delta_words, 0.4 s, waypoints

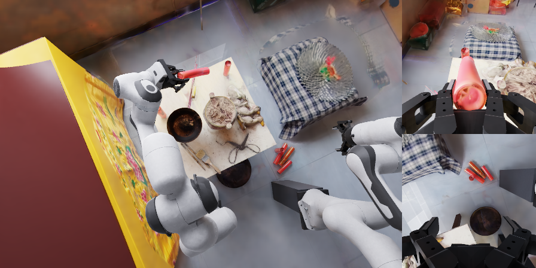R 595 971 98, -2 100 1, 7 1 -100, 85. L -89 950 386, 67 63 39, 50 0 -86, 35. Camera 1285, -1 99 12, 100 1 0

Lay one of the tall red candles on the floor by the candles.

R left 6 down 5 away 4 tipnear 1 ccw 1 tipleft 3 L right 132 up 4 near 96 tipaway 3 cw 6 tipright 8 close 35
